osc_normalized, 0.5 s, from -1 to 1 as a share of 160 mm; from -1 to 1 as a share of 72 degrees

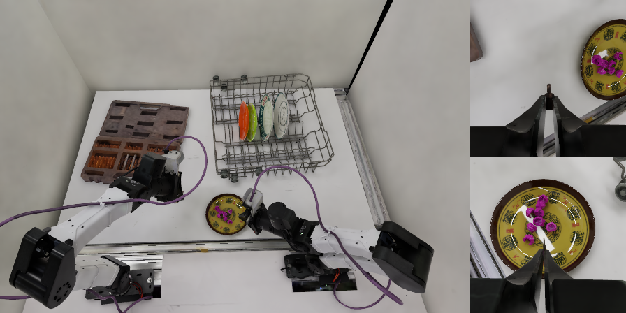R 168 -84 61, 55 73 -41, 80 -60 0, 2. L 243 116 103, 40 -46 -79, -42 -86 29, 11. Camera -166 -9 984, 52 -7 -85, -10 -99 2

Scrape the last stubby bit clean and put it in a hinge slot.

[0.001, 0.001, 0.005, 0.002, -0.002, 0.000, 1.00, 0.630, 0.649, 0.004, 0.096, -0.047, 0.103, 1.00]
